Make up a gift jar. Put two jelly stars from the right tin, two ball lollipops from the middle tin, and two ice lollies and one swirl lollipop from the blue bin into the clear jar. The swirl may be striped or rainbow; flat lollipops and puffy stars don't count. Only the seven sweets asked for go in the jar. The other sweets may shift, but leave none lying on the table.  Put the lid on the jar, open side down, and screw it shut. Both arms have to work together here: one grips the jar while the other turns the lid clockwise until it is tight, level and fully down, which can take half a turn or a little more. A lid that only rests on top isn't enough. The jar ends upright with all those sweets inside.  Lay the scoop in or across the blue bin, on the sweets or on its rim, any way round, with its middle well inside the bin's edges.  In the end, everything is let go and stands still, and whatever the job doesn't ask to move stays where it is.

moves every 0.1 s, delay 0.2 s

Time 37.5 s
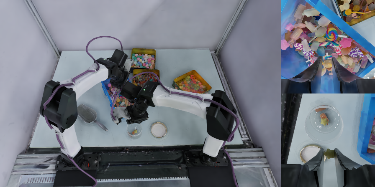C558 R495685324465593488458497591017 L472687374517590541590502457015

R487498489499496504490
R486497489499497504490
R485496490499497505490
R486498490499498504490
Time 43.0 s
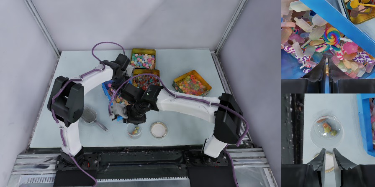C558 R492682322457590497486497599012 L471696372513594531590502456001

R519494527504523504500 L501444503515500492499
R519493529505524505500 L500447501514500492499
R517493526505521505500 L500458501512500494499
R521493529505523505500 L500466501509500495499
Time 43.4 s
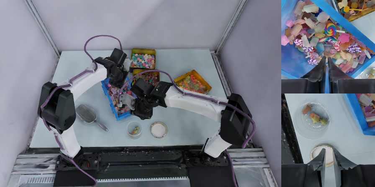C558 R499682328457590505506497600012 L471684373518590540590501457001

R521493532506524506500 L500477501507500497499
R526495535505528506500 L500484501505500498499
R528494539506530506500 L500485501505500498499
R524493540506531506500 L501485501505500498499
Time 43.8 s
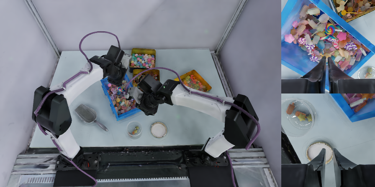C558 R505684336457589515528497596012 L471678373521586546590501457001

R520493541506530506500 L501485500505500498499
R516494542506530505500 L500486501504500498499
R514496543506531505500 L500488501504500498499
R511499544505531504500 L500494501
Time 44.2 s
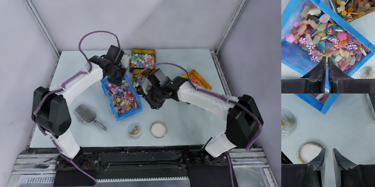C558 R512684346460587527553498585012 L471676373521586547590502457001

R508500546505532504500
R503499549505532504500 L501503501
R498493554507533505500 L501504500
R493489558509533506500 L500503500
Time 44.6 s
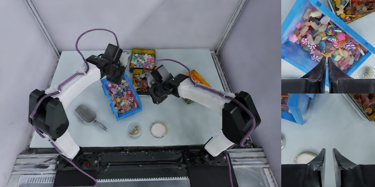C558 R515687355467587536573499568012 L471673374522584550590501457001

R492489558509533506500 L500503500
R493491557508533506500 L500503500
R495491554508532505500 L500502500
R498490544507527504500
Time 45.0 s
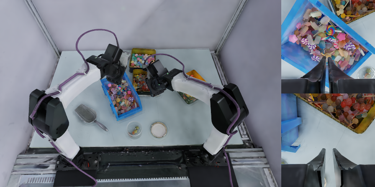C558 R512688367476586545588501547012 L471673374522584550590501457001

R500490539507524503500
R501490534507521503500
R502491532507520502500
R505493527506517501500
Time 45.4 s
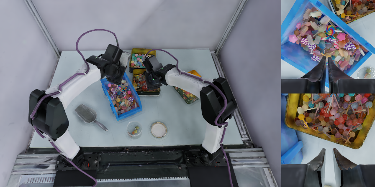C558 R509689378483585550596503528012 L471674374522584550590501457001

R506494524505514500500
R508494521504511499500
R508494521504509499500
R509495519504508498500
